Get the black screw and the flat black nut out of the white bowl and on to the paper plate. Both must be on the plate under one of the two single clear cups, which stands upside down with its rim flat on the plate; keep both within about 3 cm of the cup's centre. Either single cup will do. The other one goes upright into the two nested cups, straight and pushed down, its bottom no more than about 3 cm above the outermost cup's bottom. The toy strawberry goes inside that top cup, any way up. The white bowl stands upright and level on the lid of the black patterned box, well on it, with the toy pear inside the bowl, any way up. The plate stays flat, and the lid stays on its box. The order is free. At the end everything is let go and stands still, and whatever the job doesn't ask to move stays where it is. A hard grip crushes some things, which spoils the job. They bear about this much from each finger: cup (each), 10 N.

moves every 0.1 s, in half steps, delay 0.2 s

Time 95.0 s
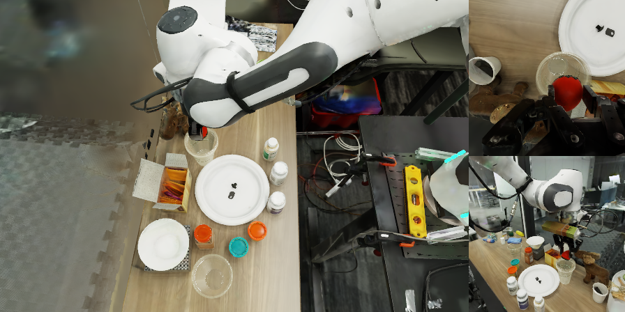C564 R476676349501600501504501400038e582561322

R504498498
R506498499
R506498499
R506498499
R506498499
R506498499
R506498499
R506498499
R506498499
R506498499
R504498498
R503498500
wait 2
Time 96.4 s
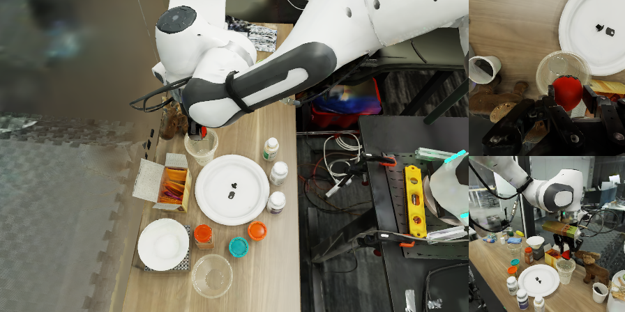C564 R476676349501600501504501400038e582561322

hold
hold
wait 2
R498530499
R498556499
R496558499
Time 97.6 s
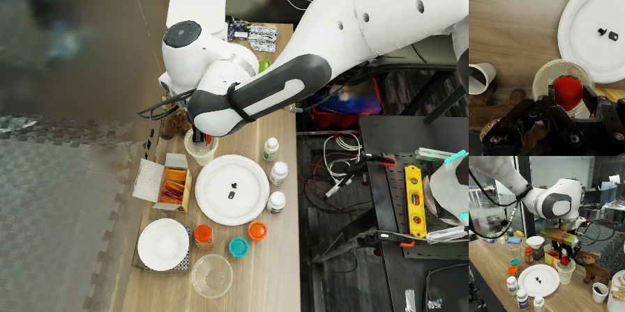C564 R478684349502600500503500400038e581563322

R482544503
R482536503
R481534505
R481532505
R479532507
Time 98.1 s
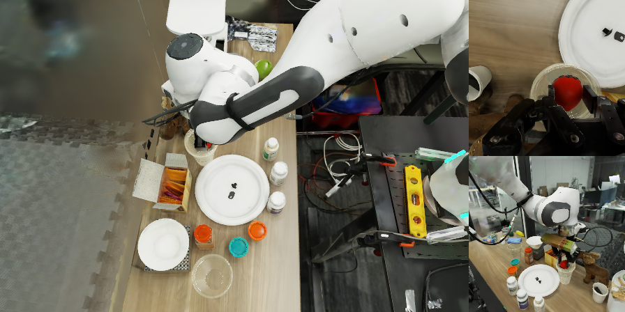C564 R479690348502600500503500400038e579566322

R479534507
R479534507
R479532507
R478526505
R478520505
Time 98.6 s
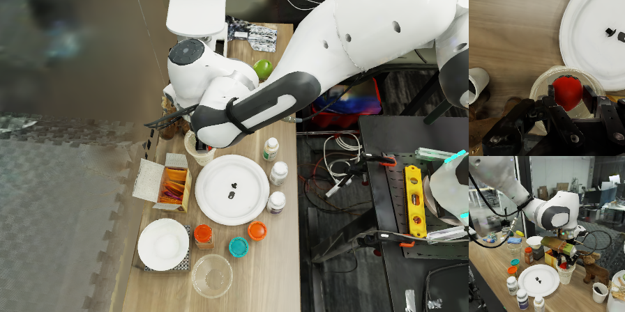C564 R479693348502600501503500400038e578568322

R478516505502498504514
R478514505502498504507
R478514505502498504507
R481514505
R485510503
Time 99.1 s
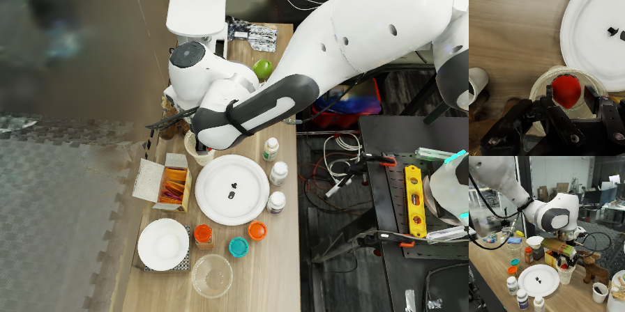C564 R478694349501600501503501400043e577569322

R489506504
R493502502
hold
hold
R504496498
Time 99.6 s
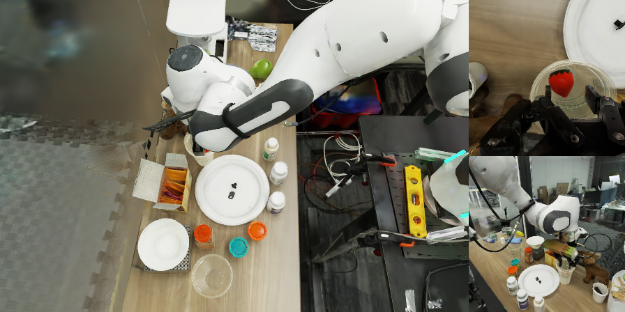C564 R476696349500600502504502400044e576571322

R504498498
R504498498
R504498498
R506498499
R506498499
R506498499
R506498499
R506498499
R506498499
R506498499
R506498499
R506498499
R506498499
R504498498
R504496498
R503496500
R503496500
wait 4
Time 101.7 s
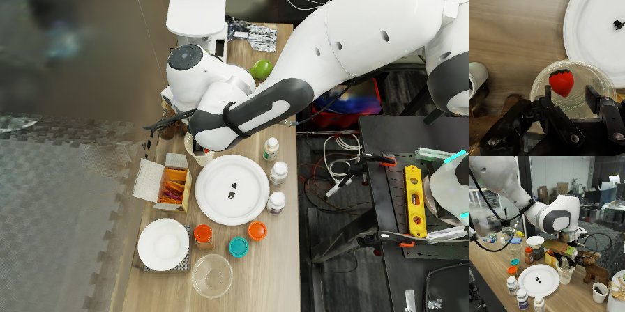C564 R476696349500600501504501400044e577570322

hold
R498456499
R498412499
R504370485500500500517
R511344470500500500517
R521348458503500500515
R527366450504500498506
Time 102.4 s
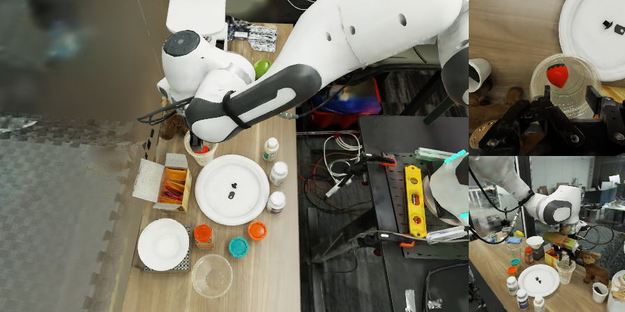C564 R475685348500600500504500400051e579565322

R526416464507502498500
R521460483507504498500
R513494503508506499500
R507510513510506498500
R502510514508506499500
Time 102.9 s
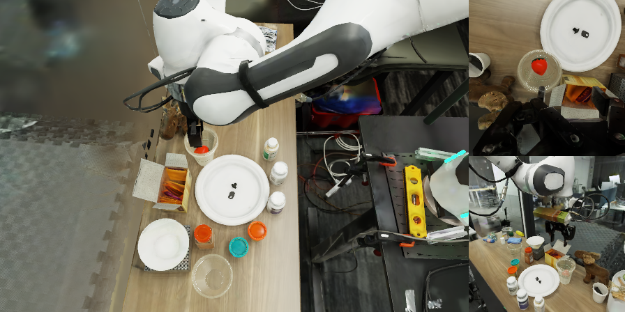C564 R478663339499600497506497400061e588553319

R496506512508506499500
R492504507507504501500
R491504505504502501500
R490504502
R492504504
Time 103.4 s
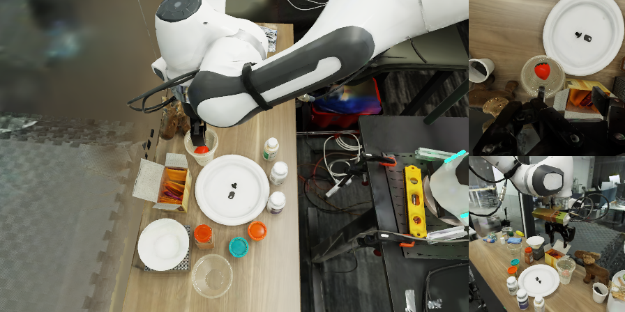C564 R480664341501600500504500400061e589553318

R491504505
R492504504
R493502502
R494500501
R494498501
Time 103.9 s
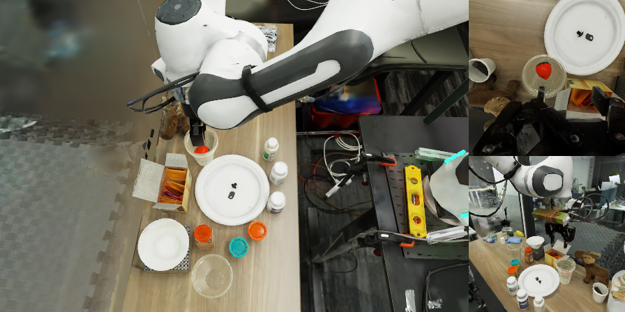C564 R479665341501600501504501400061e588553318

R496498499
hold
hold
hold
hold
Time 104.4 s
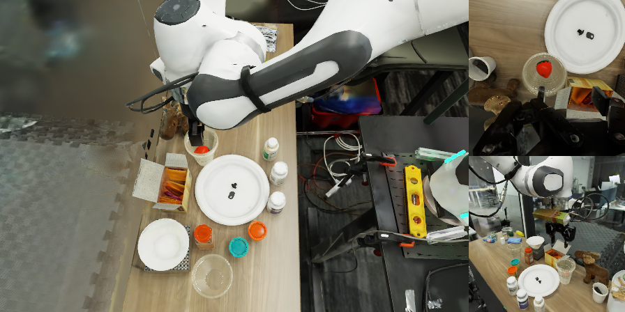C564 R479665341500600501504501400061e588554318

hold
R501502496e500500500
R503508487500502497500e498502499
R506518474501506496500e496504499
R509530453502510494500e493508499
R511540435502514491500e489512501
R514548422503516490500e488514503
R517552411503520490500e487516507
R521554404503522490500e485518509
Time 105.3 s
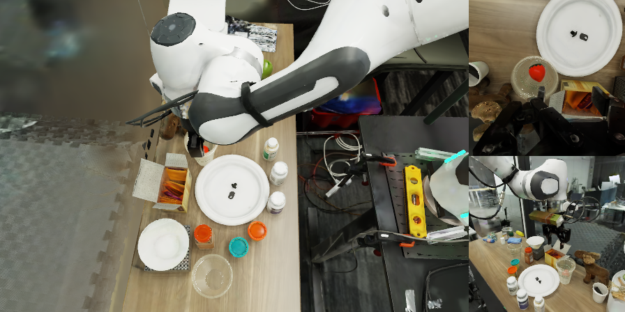C564 R479669334503600502500502400061e587555317

R523552395503524490500e487518510
R523548388503526493500e487518510
R525544382505528494500e486518512
R525536376504528495500e487518513
R525528374504528498500e489516514
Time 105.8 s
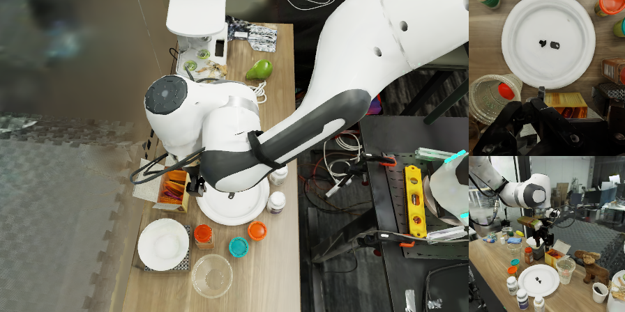C564 R482679314509599505487506401061e584559317

R523520375503530500500e489516514
R524510378500530503500e490514515
R521500381499530504500e492512517
R520492385498530506500e493512518
R518486391498528506500e493510518
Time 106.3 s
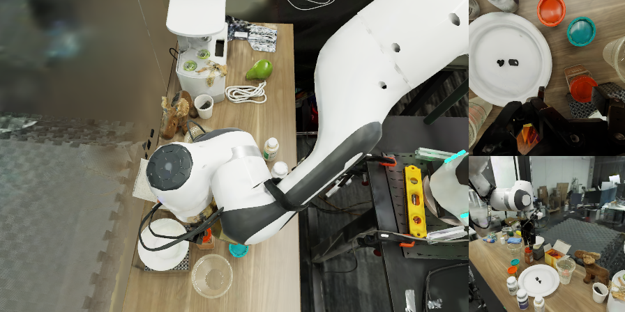C564 R485684289508600505471508405061e581562318

R518480401497526507500e496508517
R517478411497524507500e497506516
R514476424495522506500e497506516
R514478437496520505500e499504514
R515482453497516503500e500502513
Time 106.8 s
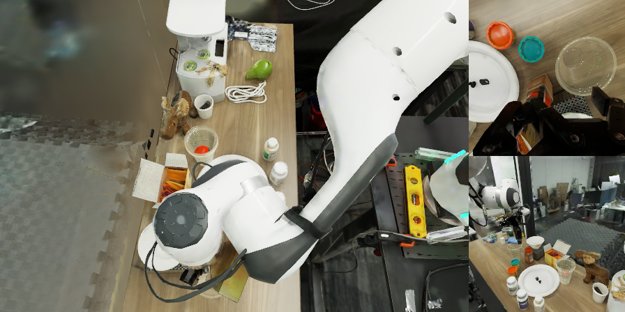C564 R486681269502600502456503410061e580565320

R514488470499510502500e500500510
R514494486498506499500e501500508
R514498496
R516498500
R514498498
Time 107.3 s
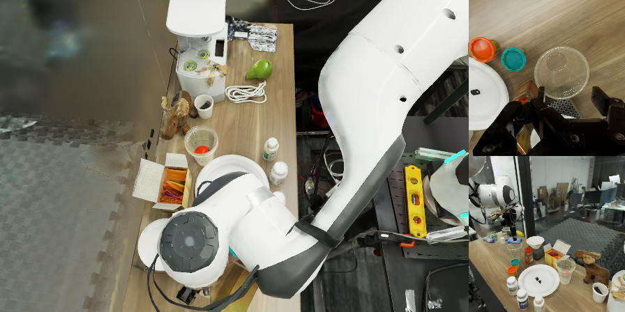C564 R486678261499600500449499414061e579565321

R515498497
R515498497
R513500500
R509500502
R507502503
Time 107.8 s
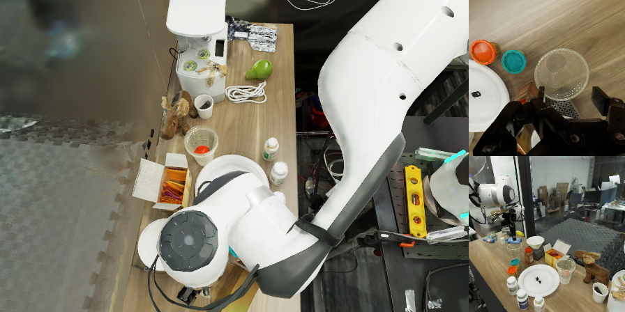C564 R487678261500600500448500415061e579565322

R505500504
R502498504
hold
R499496502
hold
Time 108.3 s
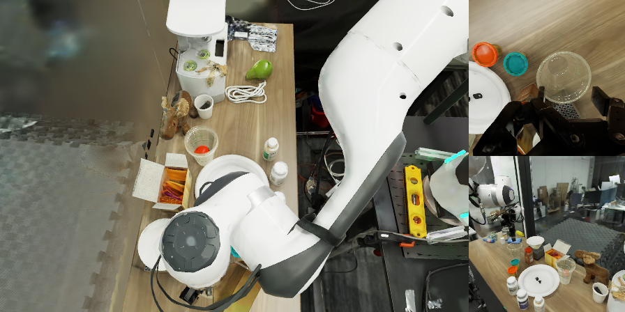C564 R488679261501600500448500415061e579565322

hold
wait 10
R500530497
R500556497
R497572495
R493580489
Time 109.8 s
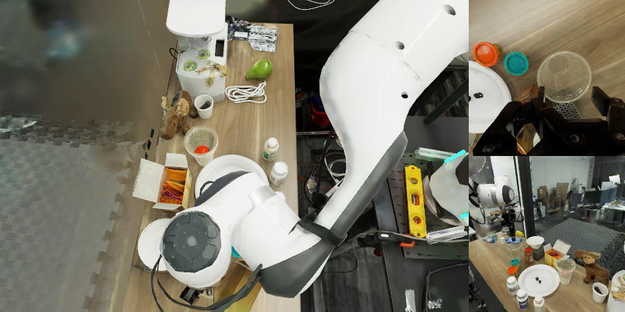C564 R488679262501600500448501414061e579565322

R490576484
R488566483
R487554482
R484544482
R483536483
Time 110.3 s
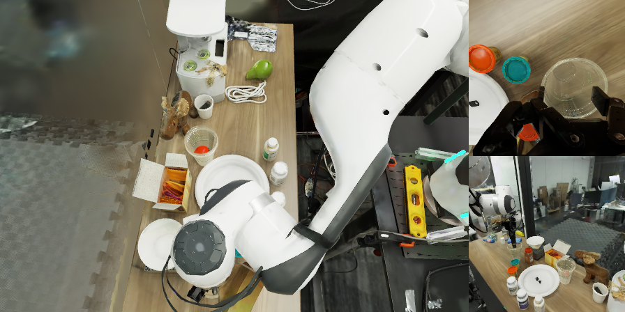C564 R490690263501600501449502414061e577569322

R481530485499494502500
R480528484499486502500
R478526485497478503500
R478526485496472502500
R478526485496470502500
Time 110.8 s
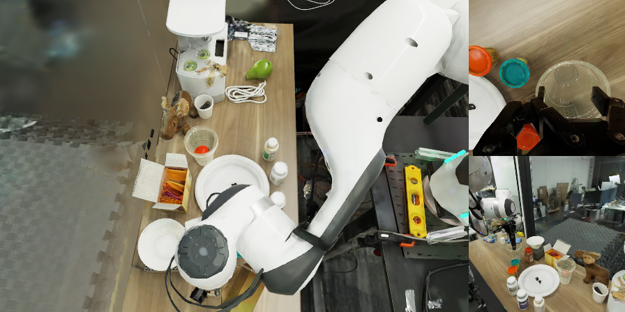C564 R490693262501600502451502413061e576571321

R478526485494470501500
R480526484494470501500
R480526484494468501500
R480524484494476501500
R481520482494484501500
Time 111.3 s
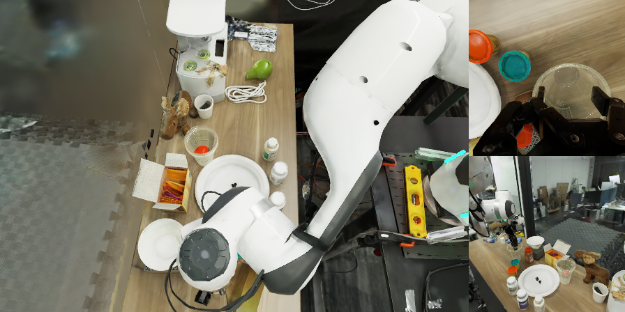C564 R490695263500600503466503406061e575572321

R481518482493490499500
R481516482493494499500
R481514482493494499500
R483514483493496499500
R486514486494496501500
